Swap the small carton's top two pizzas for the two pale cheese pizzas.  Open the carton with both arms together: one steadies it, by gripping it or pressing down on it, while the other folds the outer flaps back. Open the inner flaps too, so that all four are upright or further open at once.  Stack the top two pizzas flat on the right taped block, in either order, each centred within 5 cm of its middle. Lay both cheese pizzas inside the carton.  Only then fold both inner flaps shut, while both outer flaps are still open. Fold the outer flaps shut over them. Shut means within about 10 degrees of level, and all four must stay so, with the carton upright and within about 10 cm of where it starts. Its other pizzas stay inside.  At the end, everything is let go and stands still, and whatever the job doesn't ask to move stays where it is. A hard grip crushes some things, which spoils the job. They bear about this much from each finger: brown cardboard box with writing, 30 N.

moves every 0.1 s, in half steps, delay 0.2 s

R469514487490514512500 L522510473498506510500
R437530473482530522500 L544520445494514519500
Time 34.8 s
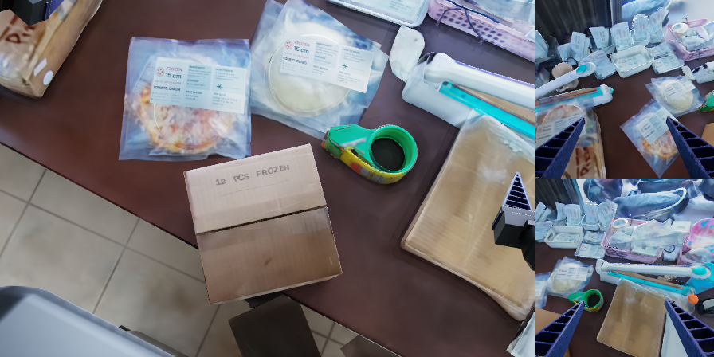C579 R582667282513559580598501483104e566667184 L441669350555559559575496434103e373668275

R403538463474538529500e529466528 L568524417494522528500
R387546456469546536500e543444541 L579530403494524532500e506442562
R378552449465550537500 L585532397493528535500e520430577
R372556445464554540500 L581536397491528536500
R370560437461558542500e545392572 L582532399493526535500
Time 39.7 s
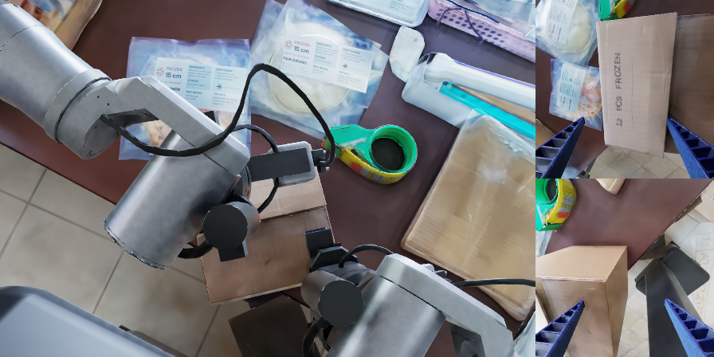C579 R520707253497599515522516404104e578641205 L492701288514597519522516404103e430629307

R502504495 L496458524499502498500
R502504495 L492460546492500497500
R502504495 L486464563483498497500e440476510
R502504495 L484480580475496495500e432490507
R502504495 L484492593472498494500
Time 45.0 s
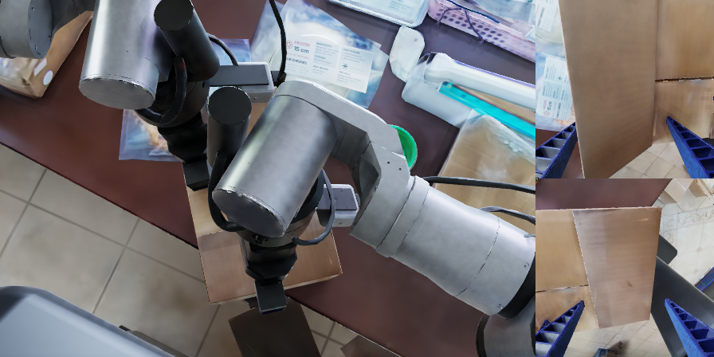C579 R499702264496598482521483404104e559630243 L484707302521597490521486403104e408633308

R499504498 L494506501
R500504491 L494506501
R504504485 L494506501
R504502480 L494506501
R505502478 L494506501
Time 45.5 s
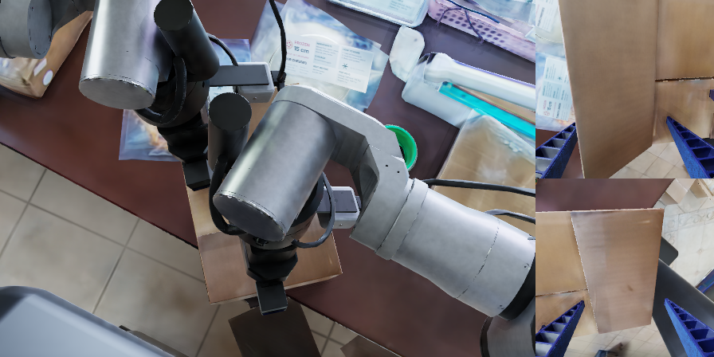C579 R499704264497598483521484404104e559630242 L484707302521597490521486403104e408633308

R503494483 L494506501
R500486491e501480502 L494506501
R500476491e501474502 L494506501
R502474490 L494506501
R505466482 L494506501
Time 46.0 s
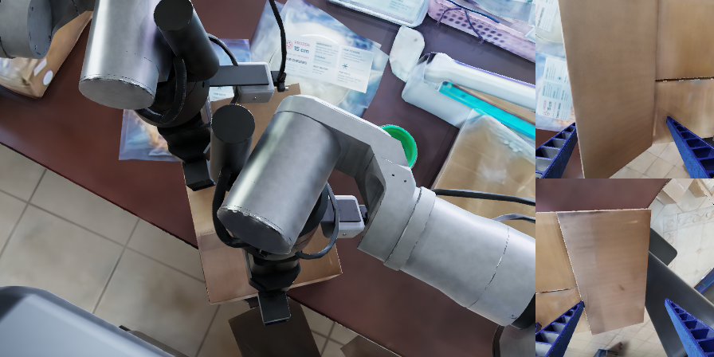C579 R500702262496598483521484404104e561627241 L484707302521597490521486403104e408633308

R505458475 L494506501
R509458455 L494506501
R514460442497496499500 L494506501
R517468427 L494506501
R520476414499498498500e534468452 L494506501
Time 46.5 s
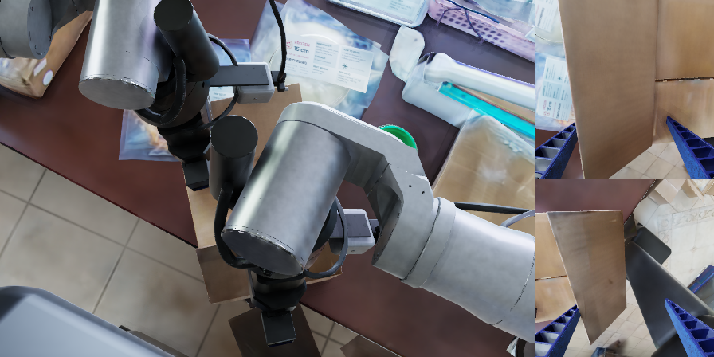C579 R502692255497598481521483404104e564622238 L484707302521597490521486403104e408633308

R520502405e535482449 L494506501
R521524407497498499500 L494506501
R517552422 L494506501
R512568443 L494506501
R506564463 L494506501
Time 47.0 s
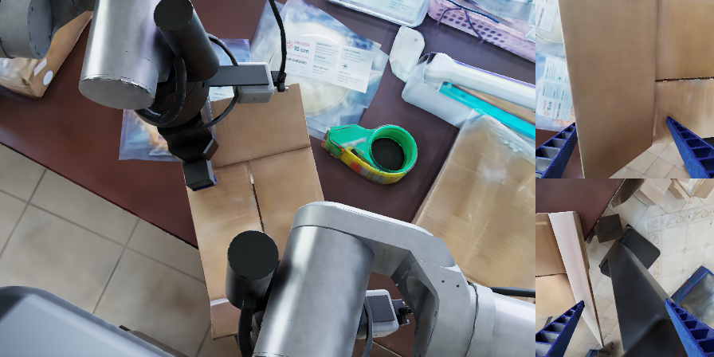C579 R506692234498598480522481404104e572618227 L484707302521597490521486403104e408633308

R502556477496498500500 L494506501
R499530489 L494506501
R499510494 L494506501
L494506501
L494506501
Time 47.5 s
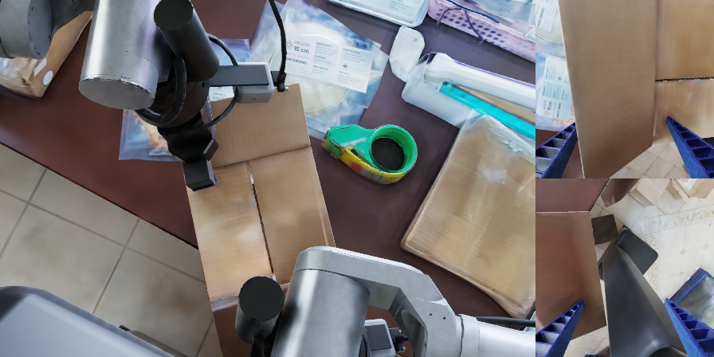C579 R508705227498598479522480405104e574625224 L484707302521597490521486403104e408633308

L494506501
L494506501
L494506501
L494506501
L494506501
L494506501
L494506501
L494506501
L494506501
R497476513502486499500 L494506501
R495452527504472498500 L494506501
R498452555509452496500 L494506501
R503462568511436495500 L494506501
R507478572511430495500 L494506501
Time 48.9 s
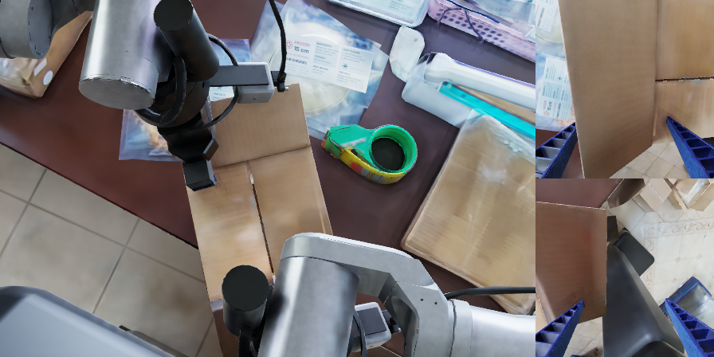C579 R508699231502598480537480409104e571623228 L484707302521597490521486403104e408633308

R511490575510430493500 L494506501
R511496577510430493500 L494506501
R511498575508428494500 L494506501
R512498574508428494500e477468521 L494506501
R513498572510430493500e484462512 L494506501
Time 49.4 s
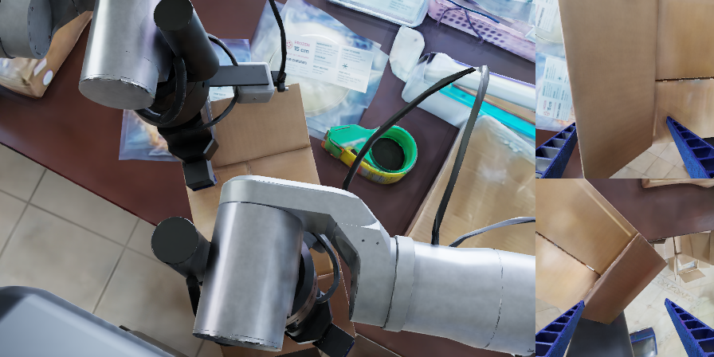C579 R510695250516599495585484451104e562620240 L484707302521597490521486403104e408633308

R514496573512430492500 L494506501
R511498571508430494500 L494506501
R509498554507448496500 L494506501
R507498537505466497500 L494506501
R504500518502482499500e501486497 L494506501
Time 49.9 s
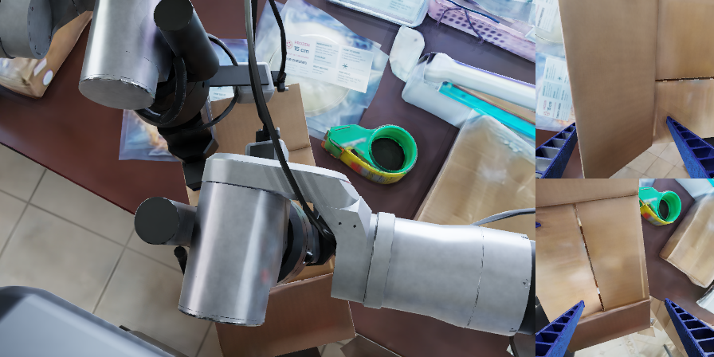C579 R513695269518597515597481512104e558615243 L484707302521597490521486403104e408633308

R503500505e499486498 L494506501
R504498500 L494506501
L494506501
L494506501
L494506501
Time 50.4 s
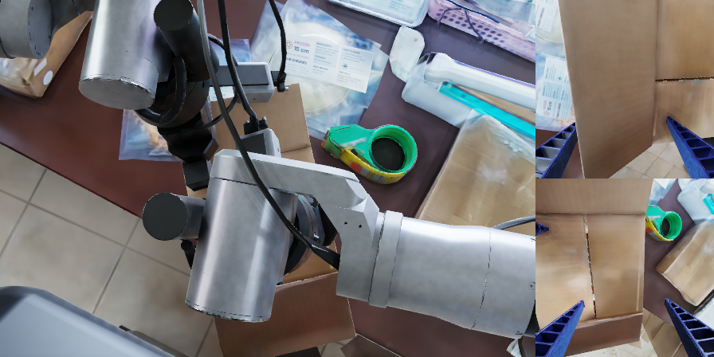C579 R513695272516597518595480523104e559614242 L484707302521597490521486403104e408633308

L494506501
L494506501
L494506501
L494506501
L494506501
L494506501
L494506501
R503518501 L494506501
R504536503 L494506501
R504536500 L494506501
R503528501500502500500 L494506501
R503524501 L494506501
R502522499 L494506501
R505512502 L494506501
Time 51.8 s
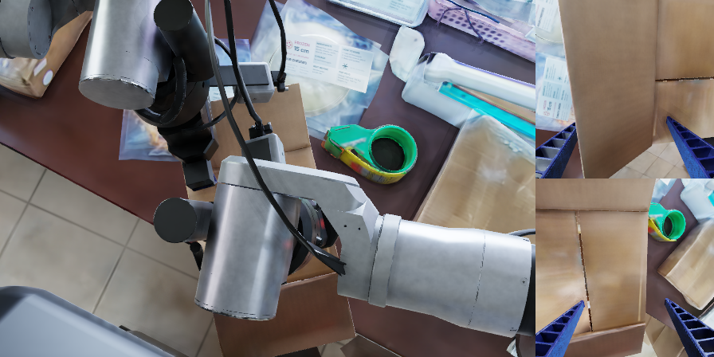C579 R515702273517597519595479522104e559617242 L484707302521597490521486403104e408633308

R510504502 L494506501
R515504504 L494506501
R517504503 L494506501
R510504502 L494506501
R507502501 L494506501
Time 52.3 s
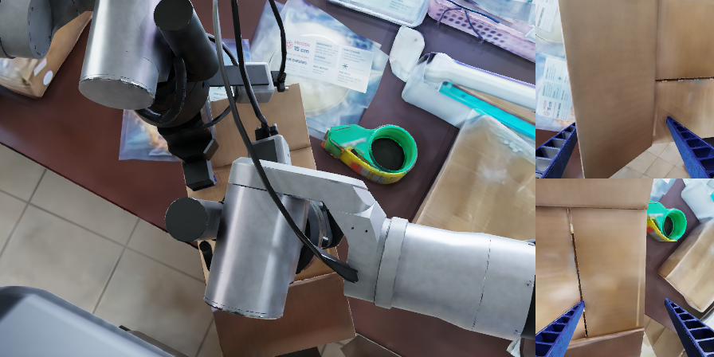C579 R516704273516597519595480522104e560618241 L484707302521597490521486403104e408633308

R507492501 L494506501
R510486502 L494506501
R511476504 L494506501
R513470503 L494506501
R515466504 L494506501
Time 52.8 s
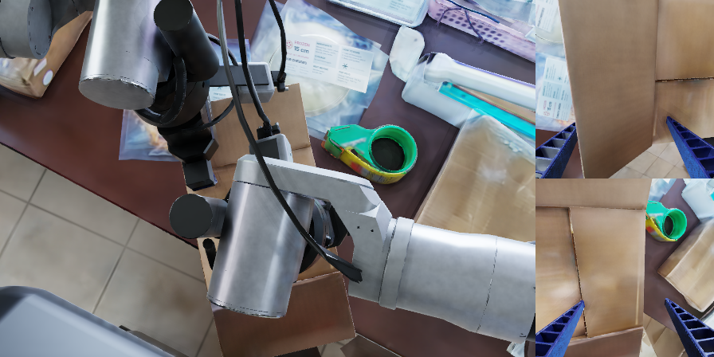C579 R516702273515597518596481522104e561617241 L484707302521597490521486403104e408633308

R518466505 L493506499
R501476502 L493506499
R486486498 L494506501
R483516497 L494506501
R491540500 L493506499
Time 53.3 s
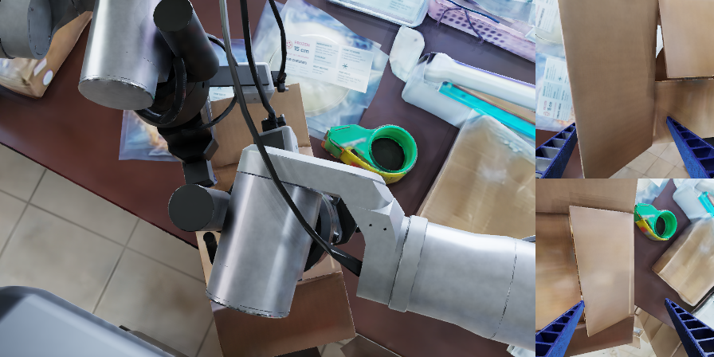C579 R517695273516597518596480522104e562613239 L484707302521597490521486403104e408633308

R512534501 L493506499
R527514505 L494506501
R536480509 L494506501
R533458508499502503500 L493506499
R551448517500502509500 L494506501
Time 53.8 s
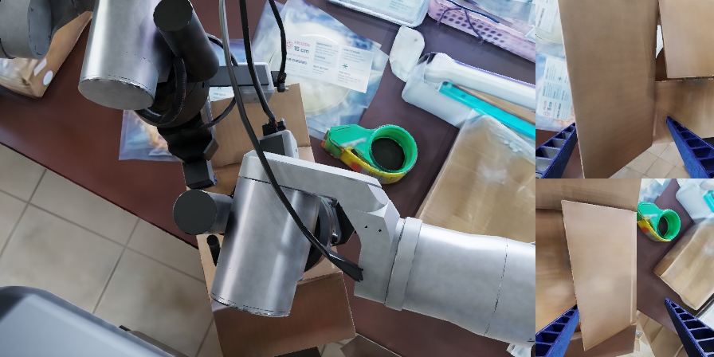C579 R519700273516597518595480522104e563615239 L484707302521597490521486403104e408633308

R571452521499502512500 L494506501
R588476525498504514500 L494506501
R596498526497502517500 L494506501
R590532520497504517500 L493506499
R576554518497506517500 L493506499
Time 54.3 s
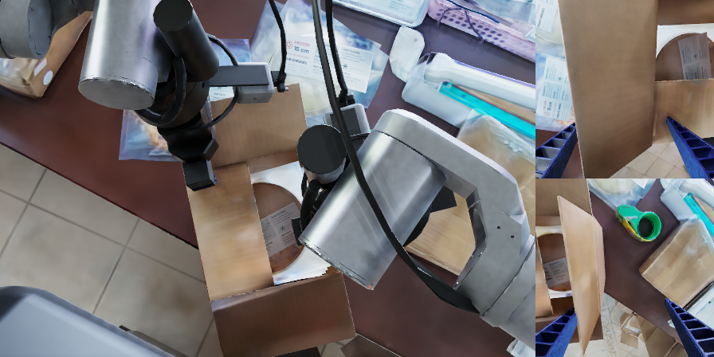C579 R536691277507599516597489524104e572611225 L484707302521597490521486403104e408633308

R554562509496504511500 L494464501
R536556505498504505500 L494424501
R514532502e504528498 L508404507
R504512500e502518499 L509412504
R497500504 L506450504
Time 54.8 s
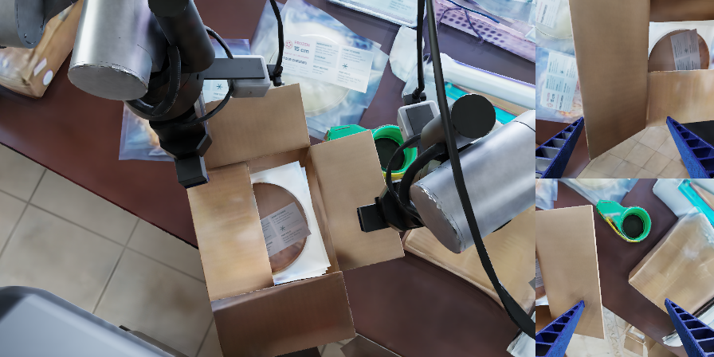C579 R550703280497599514598500522104e576617217 L482699301519598489521485403104e408629309

L506480504
L504494503
L504494503
L504494503
L503494501
L503496501
L503496501
hold
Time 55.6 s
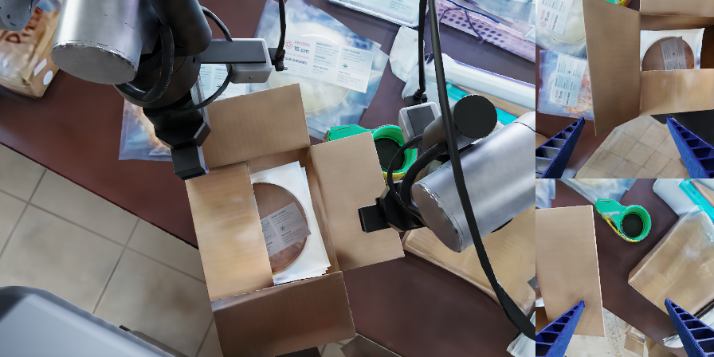C579 R550703281497599514598500522104e577619217 L483691302519598490521486403104e408625309

hold
hold
hold
R485474496494518505460 L493492535504498496460
R467448492487538509460 L486484570508496494460
R450444498483556511460 L477484603509492491460
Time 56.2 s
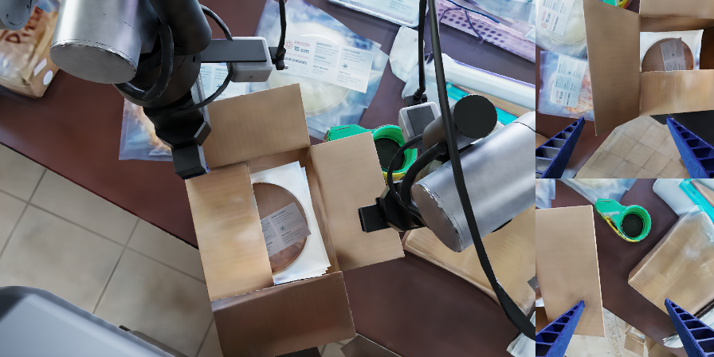C579 R550703280497599513598501519097e576619218 L483690303521597491521486403097e407624309

R439456499479566512460 L476486614510490488460
R433480500479570515467 L485528601512488488462
R431498501479572515482 L500570576513490487478
R432510498476572514495e487530527 L505608551513492489493
R432514498476572514500e490534521 L508622543513492489500e491576491
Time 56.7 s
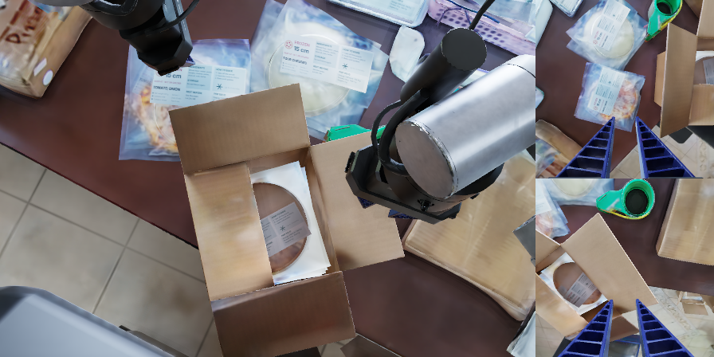C579 R535693279488599499591511461029e572617226 L480690328532595503527494404024e400625308

R428514498477572516500 L508604525507494492500e497570490
R428514500477574516500 L506576517504494494500
R434520497480564514500 L504536509
R439528495481554512500 L498516496
R449544492487534509500 L501504497
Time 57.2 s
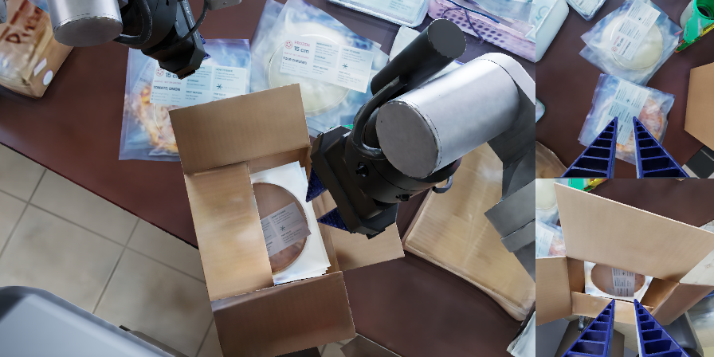C579 R516697279470595492544506410026e570624230 L482713337539591514532500405021e397638306

R459558489494518505500 L501504497
R467558487496506502500 L501504497
R470552488e490542507 L501504497
R471526492e492528506
R471498490
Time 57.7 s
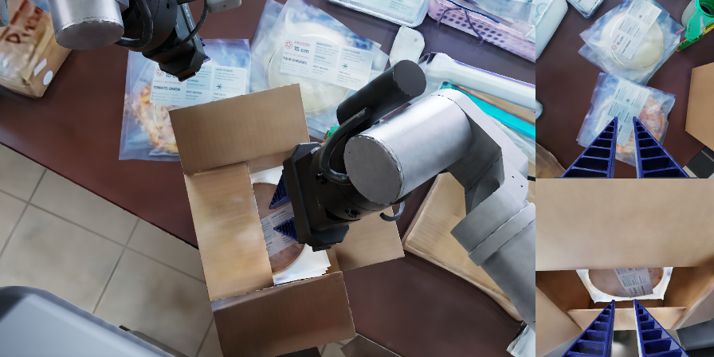C579 R505709277464593492522501403026e569630231 L482714337539591514532500405021e397639306

R480470496
R488456499
R484444499
R473440495
R453442490504492498500
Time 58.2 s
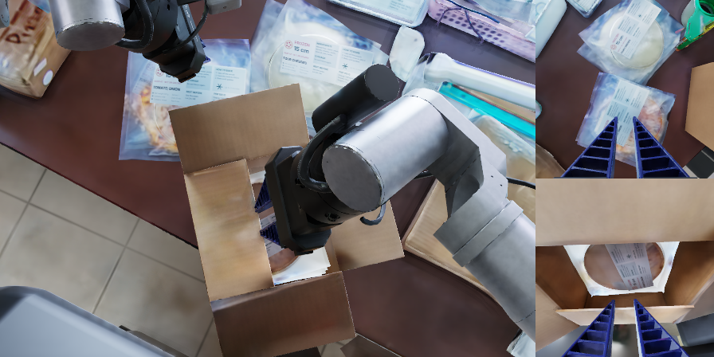C579 R500705276464593492522500402026e568631233 L482714337539591513532500405021e398639306

R437448486506486495500
R414462480512472492500
R405476480514464488500e438492564
R406508477513460487500e427508565
R412534481514460488500
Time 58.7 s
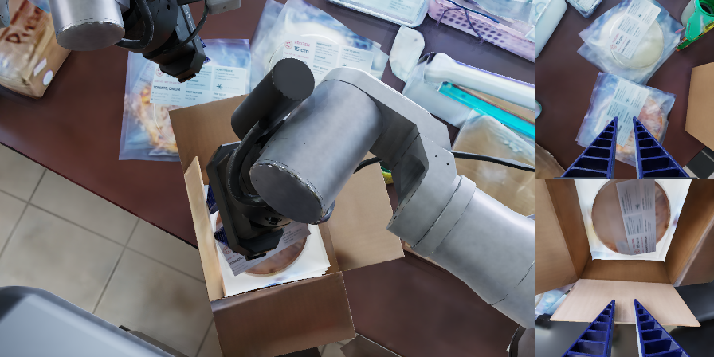C579 R484693273469595493535504406026e561625240 L482714337539591513532500405021e398639306

R440548483513468489500
R462548487509476491500
R485528492504488496500
R496508497
hold
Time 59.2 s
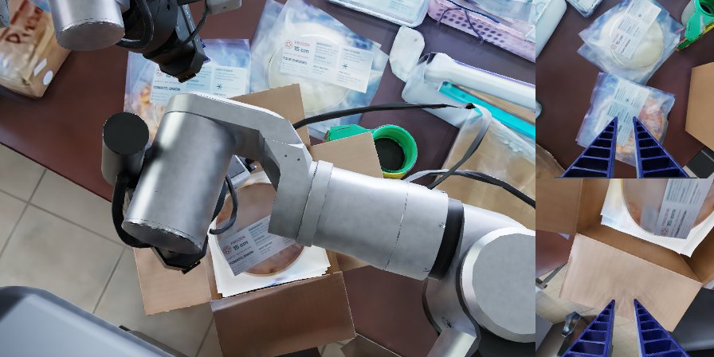C579 R468701269479598496560509420026e546628252 L482714337539591513532500405021e398639306

hold
hold
R517480503
R532460506
R559470524513492485500
R580492536524484472500
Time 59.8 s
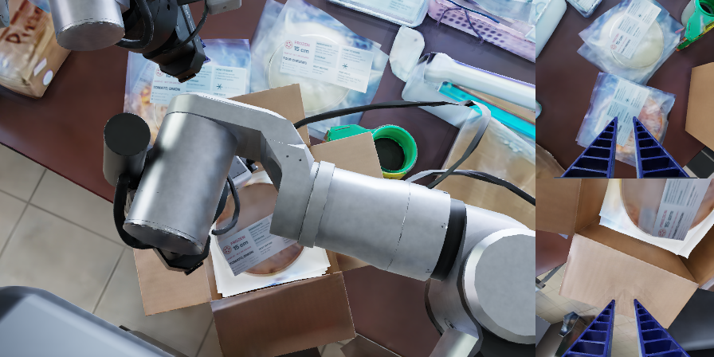C579 R470699269480598496560509421026e547626252 L482714337539591513532500405021e398639306

R597514543532476462500
R607528549536472455500
R608534547536472455500e508498494
R607534545534474456500e513510491
R580528527523480466500
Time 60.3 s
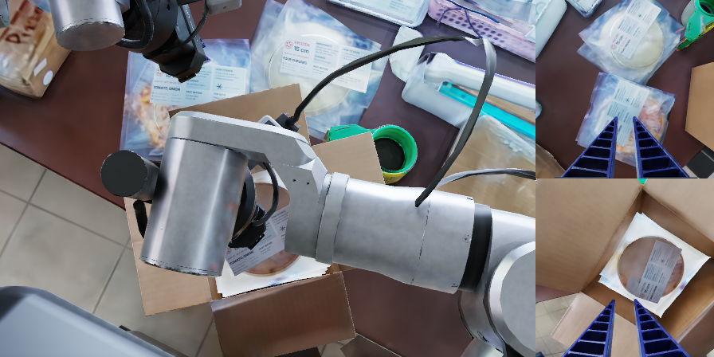C579 R493700281508597521576508435026e550619250 L482714337539591513532500405021e398639306

R558520518517486476500
R529510508510494488500
R510504497
hold
hold
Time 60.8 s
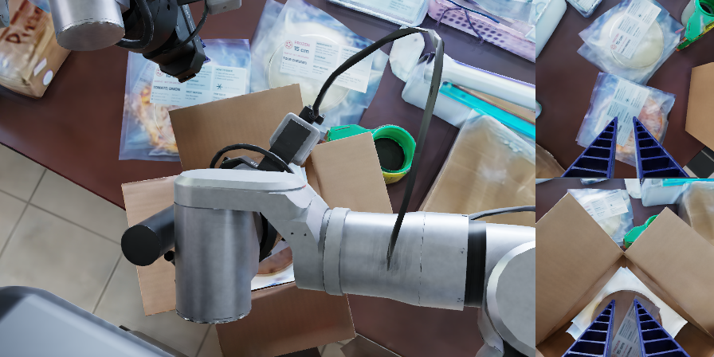C579 R509705288525588540584501446026e552621249 L482714337539591513532500405021e398639306

hold
R504530504
R510560511
R513570513
R517564521
R513548518
R511536513
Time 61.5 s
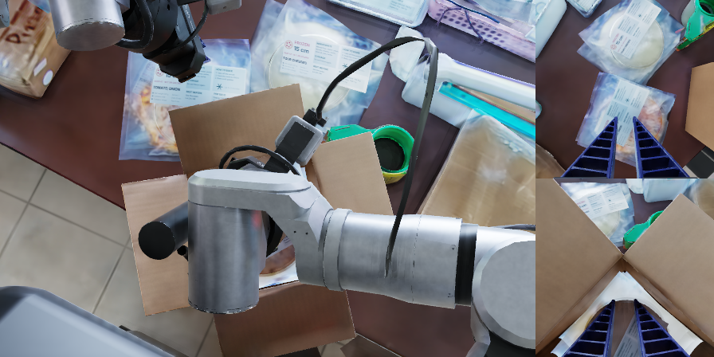C579 R511716291525588541585501447026e552626249 L482714337539591513532500405021e398639306

R504518507e501522497
R501506502e501516497
hold
hold
hold
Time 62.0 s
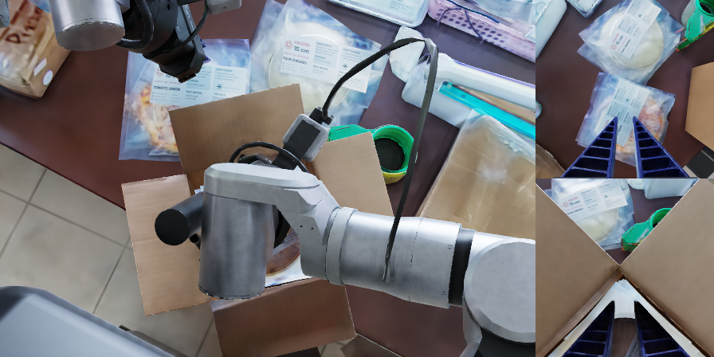C579 R513722293525588540584500446026e552631248 L482714337539591513532500405021e398639306

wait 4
R500500500500500500474
R500500500500500500474
R500500500500500500488
hold
hold
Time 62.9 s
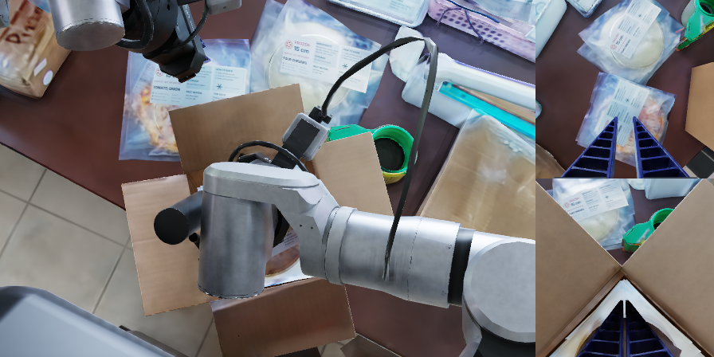C579 R513722293525588540584500446005e552631248 L482714337539591513532500405021e398639306

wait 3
R500476500
R501452502
R501420506
R499404503
R508402507502496499496
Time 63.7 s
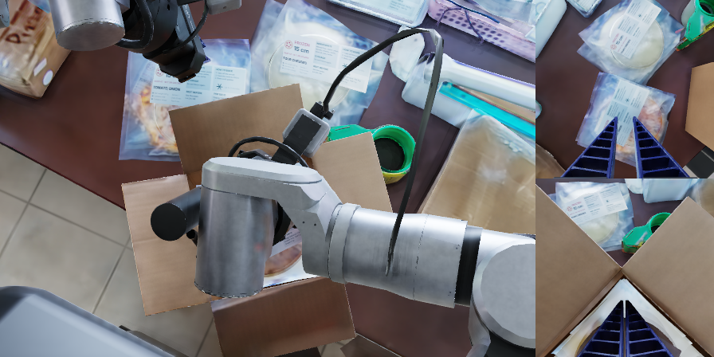C579 R513715293525588539584500446005e553628247 L482714337539591513532500405021e398639306

R520408508502494499496e527460478
R560440513503488501496e556480447
R591472517501482502496
R617494515500480500496
R621498518501478502496
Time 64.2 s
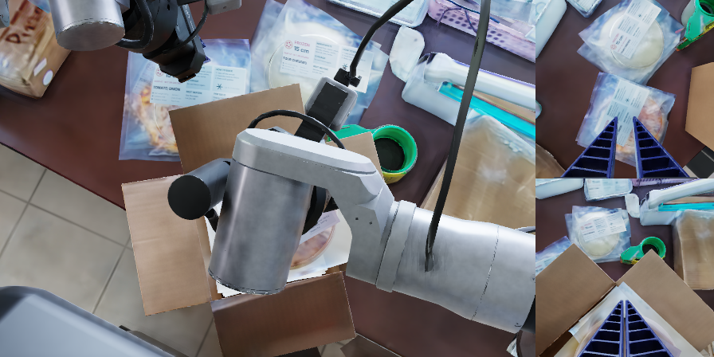C579 R521696295522588542589500454005e561617240 L482714337539591513532500405021e398639306

R628500519500480500496
R628500519500480500496
R628500519501480502496e532510430
R631500517501482502496e523516444
R631498520501482502496
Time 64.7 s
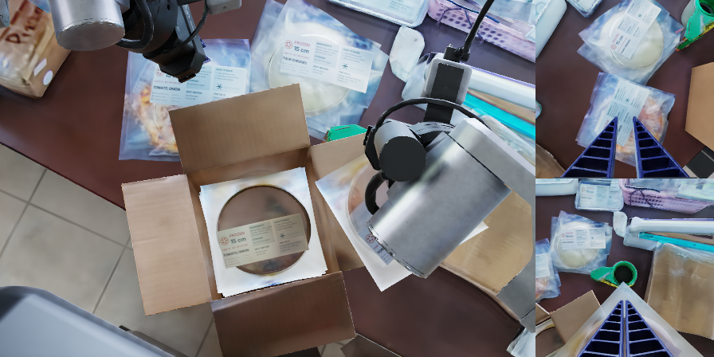C579 R552695300512588545597499476005e576615219 L482714337539591513532500405021e398639306

R631498522502480499496
R622514520502484499496
R611530516501486502496
R575568512501490502496
R551596508502498499496
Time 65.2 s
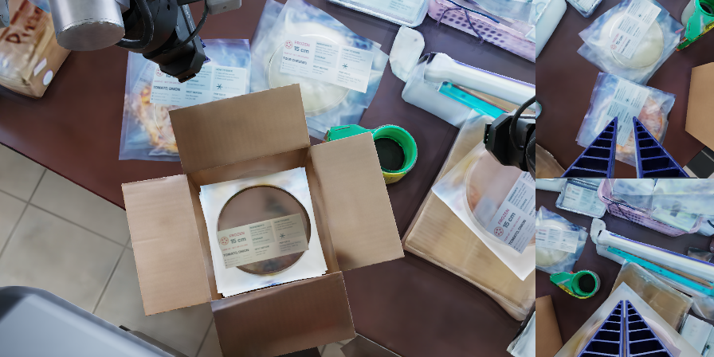C579 R583698305502588547600500497005e578620212 L482714337539591513532500405021e398639306

R518620500
R507626496e483580520
R502606495e483572515
R501580497
R505550502
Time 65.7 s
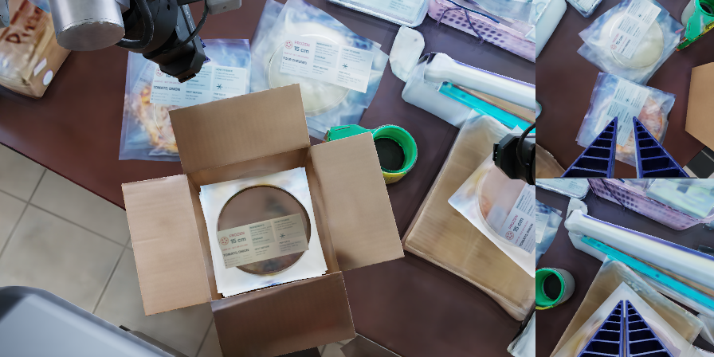C579 R591724306500588547600499501005e576635217 L482714337539591513532500405021e398639306

R502538499
R503518501
R500506500
hold
hold
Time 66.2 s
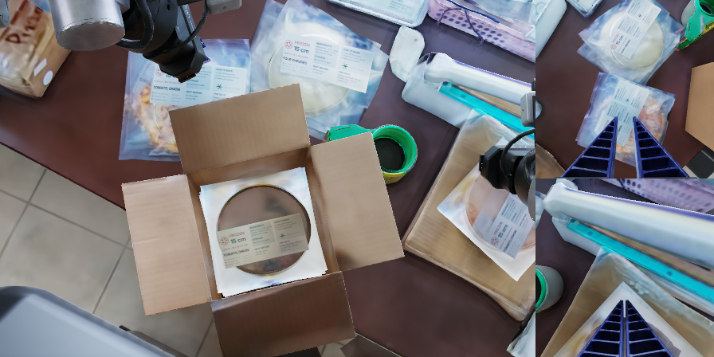C579 R592735306500588547600500501005e573642219 L482714337539591513532500405021e398639306

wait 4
R500478500500500500521
R500458500500500500521
R500430500500500500515
R496416497
R493390499
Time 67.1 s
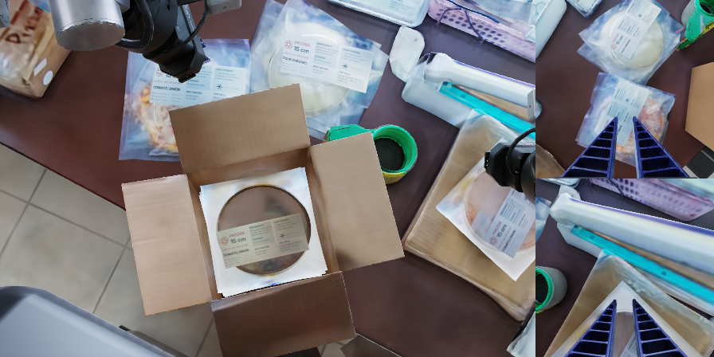C579 R592729306500588547600500500024e575638217 L482714337539591513532500405021e398639306

R486376494
R460388491502504499500
R432410485502512499500e510458466
R395452477500514500500e505478475
R376478475500520500500
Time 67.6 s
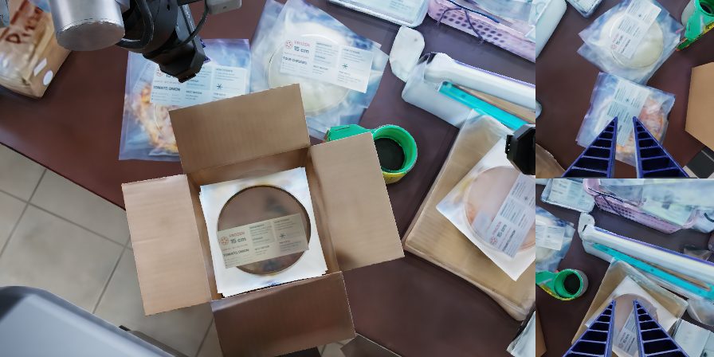C579 R587702303503588547600500494025e579625211 L482714337539591513532500405021e398639306

R365498471498518501500
R368500472500518500500
R367502470500520500500
R368502472499520498500
R369502474499520498500e463540583
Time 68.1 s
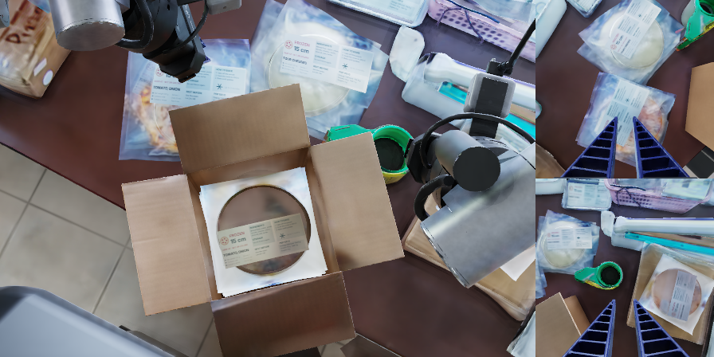C579 R557698296513588545596501472025e578623213 L482714337539591513532500405021e398639306

R369500474500520500500e451544594
R373500474501520502500
R379500477500520500500
R406518486499514498500
R431534496499506498500e442502558
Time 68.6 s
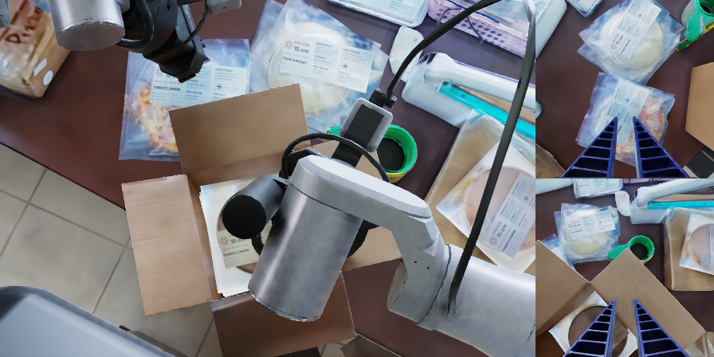C579 R524698289522588541587501451025e567631233 L482714337539591513532500405021e398639306

R459548503e460496536
R474550511
R490532507
R497512499
hold
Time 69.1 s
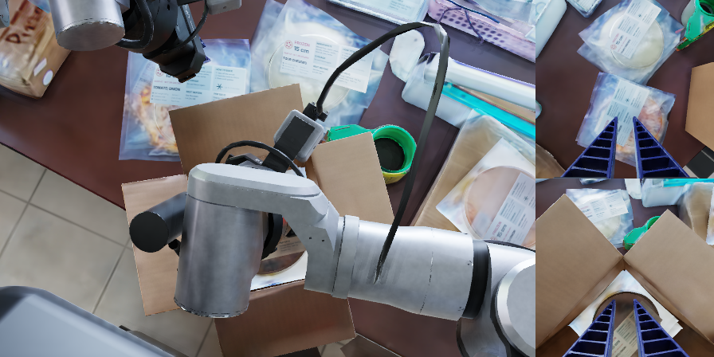C579 R510707289525588540585500447025e555634246 L482714337539591513532500405021e398639306

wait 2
R500526500
R502548499
R506562504
R510560511
R513552513e496514497
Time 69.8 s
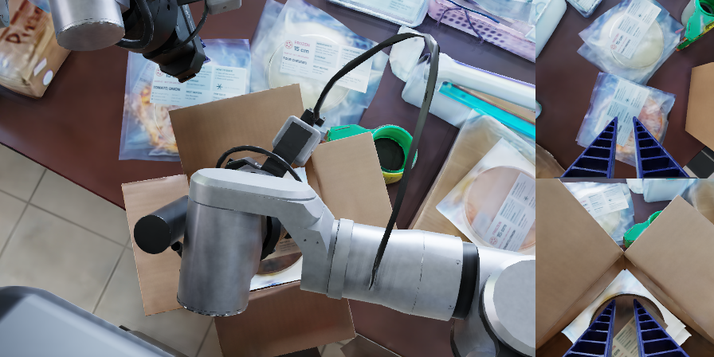C579 R510714290525588540585500447025e554637246 L482714337539591513532500405021e398639306

R513542513
R512530514
R507526510
R503514505
R501504502
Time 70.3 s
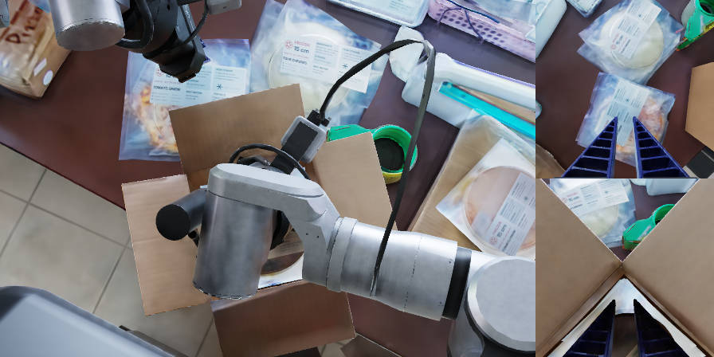C579 R512725293525588540585500447025e553641245 L482714337539591513532500405021e398639306

hold
hold
R500500500500500500476
R500500500500500500476
R500500500500500500488
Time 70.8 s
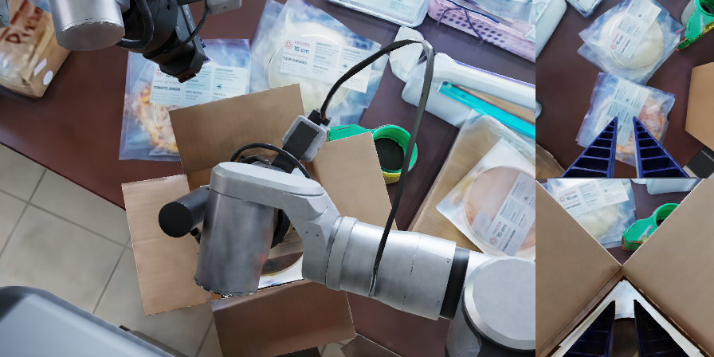C579 R513726294525588540585500447019e553642245 L482714337539591513532500405021e398639306

hold
hold
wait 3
R500476500
R500452500
R500418504
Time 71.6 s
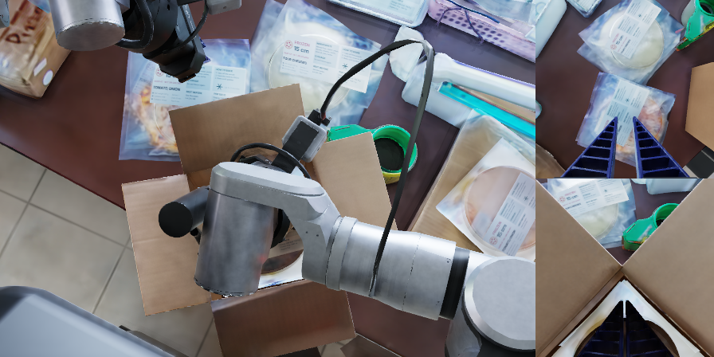C579 R513726293525589539585500447005e553641245 L482714337539591513532500405021e398639306

R500402504
R502390508
R505388506
R539418512504492500496
R570450519504484500496
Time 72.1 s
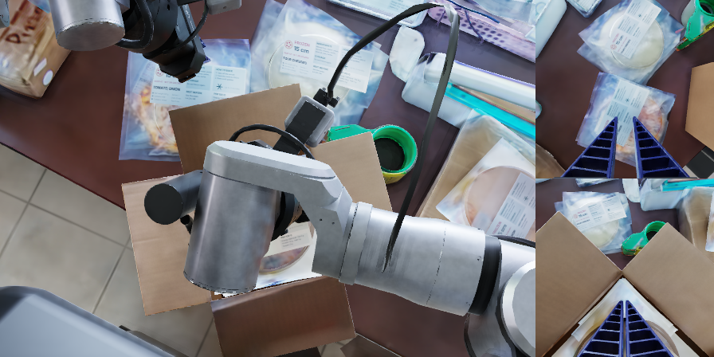C579 R513704293525589538585499447005e557630244 L482714337539591513532500405021e398639306

R604480515500482500496
R616492518501478502496
R627500517500480500496
R628498519500480500496
R629498521501478502496
